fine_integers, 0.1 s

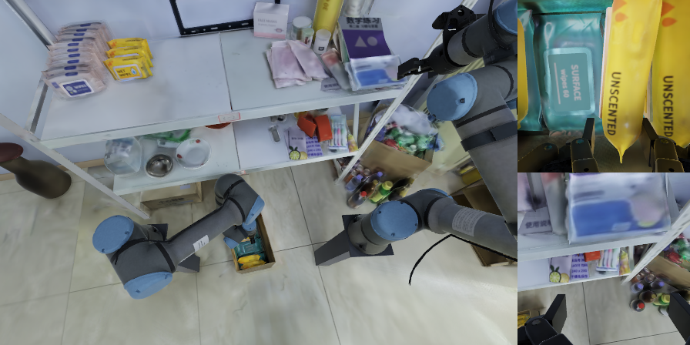R 378 -494 1180, 49 -1 -87, -1 -100 1, 87. L 151 35 129, 0 0 -100, 98 20 0, 41. Camera -180 -3 1691, 45 -2 -89, -5 -100 0
37817,-49350,118001,30282,-42,7960,8720,15064,3471,12879,19841,24355,-6,4081

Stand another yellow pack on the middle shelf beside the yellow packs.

37817,-49350,118005,30282,-42,7962,8727,14734,4947,12850,20136,24108,-6,4022
